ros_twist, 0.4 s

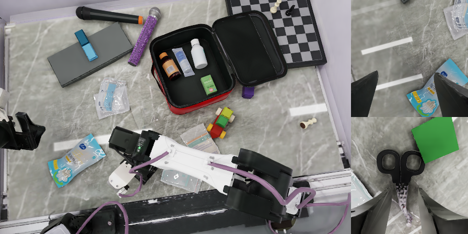R 169 88 23, -28 30 -91, 73 69 0, 42. L 308 389 162, 66 -18 -73, -26 -97 1, 85. Camera 146 -5 767, 20 -2 -98, -14 -99 -1

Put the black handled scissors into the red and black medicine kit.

right_twist: {linear: {x: -0.002, y: -0.002, z: 0.000}, angular: {x: 0.00, y: 0.01, z: 0.00}}
right_gripper: {position: 0.035}
left_twist: {linear: {x: 0.000, y: 0.000, z: 0.000}, angular: {x: 0.00, y: 0.00, z: 0.00}}
left_gripper: {position: 0.085}
